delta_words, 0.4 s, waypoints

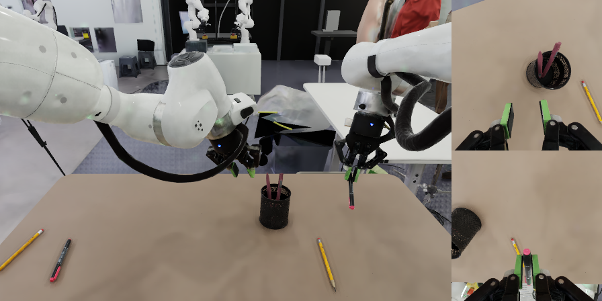R 332 443 708, -21 95 -25, 96 15 -24, 10. L 43 415 686, 34 89 31, 90 -22 -37, 35. Camera 593, 0 46 89, 100 1 0

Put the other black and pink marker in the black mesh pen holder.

R left 45 up 31 away 2 tipaway 18 ccw 13 tipleft 7 close 10 L left 105 down 3 near 18 tipnear 23 ccw 9 tipleft 8 close 1
